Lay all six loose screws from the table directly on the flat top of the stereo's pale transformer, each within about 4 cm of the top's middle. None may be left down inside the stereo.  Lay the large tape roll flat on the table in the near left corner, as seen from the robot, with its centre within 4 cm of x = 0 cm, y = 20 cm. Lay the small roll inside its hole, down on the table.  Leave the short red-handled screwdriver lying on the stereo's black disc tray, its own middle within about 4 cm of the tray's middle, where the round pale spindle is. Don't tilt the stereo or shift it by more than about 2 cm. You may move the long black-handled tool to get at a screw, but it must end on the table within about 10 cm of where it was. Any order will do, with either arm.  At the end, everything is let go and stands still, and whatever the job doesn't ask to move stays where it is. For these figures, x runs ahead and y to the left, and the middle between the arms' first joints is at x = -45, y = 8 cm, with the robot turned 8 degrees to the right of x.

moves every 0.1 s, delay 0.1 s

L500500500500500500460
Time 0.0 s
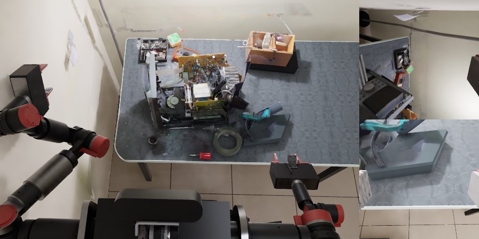C567 R592796339504565576600498497070e602774217 L393721379499563578498422563071e419737335

L501500501500500500460
L501499501500500500465
L500500501500501501477
L500500501500501501489
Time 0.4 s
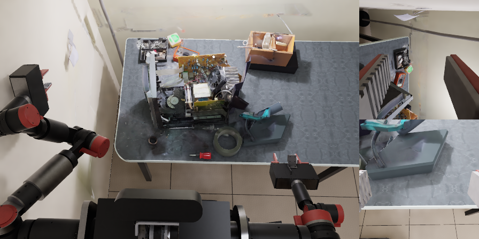C567 R592796339504565576600498497070e602774217 L393721379499563578498422563031e419737335

L501500501500500500495
hold
hold
hold
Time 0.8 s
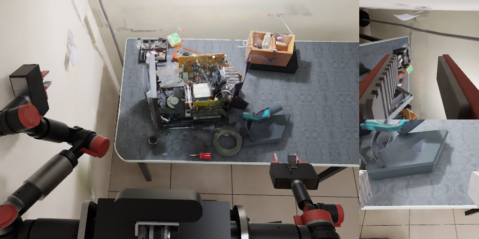C567 R592796339504565576600498497070e602774217 L393721379499563578498422563027e419737335

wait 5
L500501502e500501500
L502503507498499500500e500504499
L505507515496498500500e500507497
L508512523495498499500e500511495
L512520529494497498500e501514494
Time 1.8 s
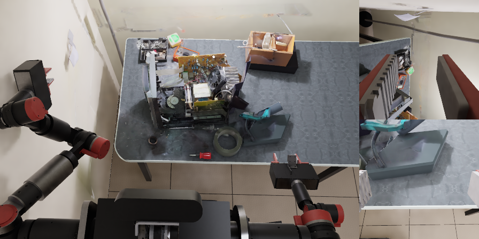C567 R592796339504565576600498497070e602774217 L395723385498566575496425566027e419740334

L517528535492497498500e501516492
L524538538490497497500e501518491
L530549539490497495500e501519489
L535561537489497494500e501521488
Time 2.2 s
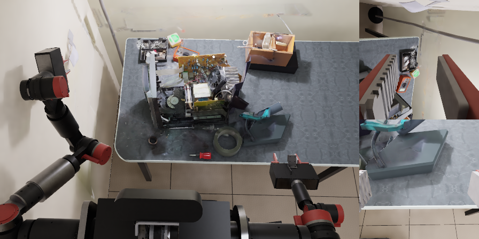C567 R592796339504565576600498497070e602774217 L406742403498577564486437576027e420748329

L540573532487496492500e501521487
L544584524486495491500e501520486
L546593514485494490500e501521485
L547598503484493489500e501520484
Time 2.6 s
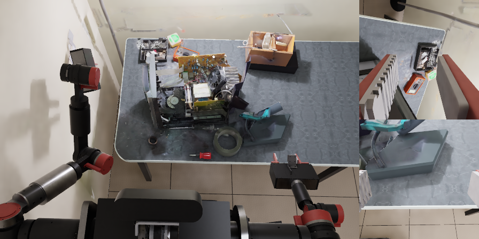C567 R592796339504565576600498497070e602774217 L425778412505588546472457586027e420756323

L546599491484492489500e501518485
L543596481484492490500e501517485
L538591472484491491500e501515486
L533581467485490492500e501513487
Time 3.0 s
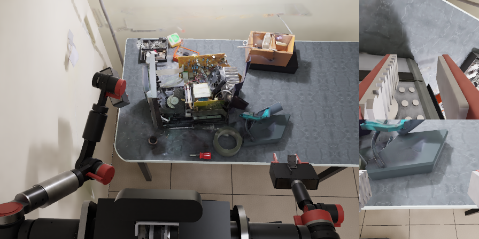C567 R592796339504565576600498497070e602774217 L441813406513595528457480588027e420762318

L528570466486491493500e501511489
L522556469489493494500e501508491
L515539476492494496500e501506493
L508523485495496498500e500503496
